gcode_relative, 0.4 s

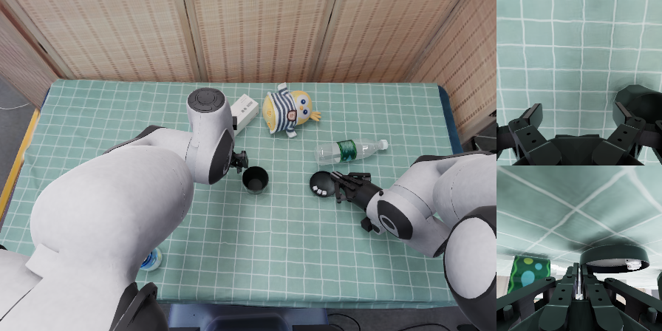R 507 -285 35, 69 45 -57, -55 84 -1, 3. L 521 51 81, -3 0 -100, -4 -100 0, 85. Camera 205 -24 865, 38 0 -92, -2 -100 -1

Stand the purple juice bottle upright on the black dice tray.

T1 G91 G1 X6.6 Y15.1 Z56.1 A-1.1 B-0.6 C7.6 S0.2
T2 G91 G1 X9.4 Y37.1 Z0.3 A0.7 B1.8 C-4.6 S84.8
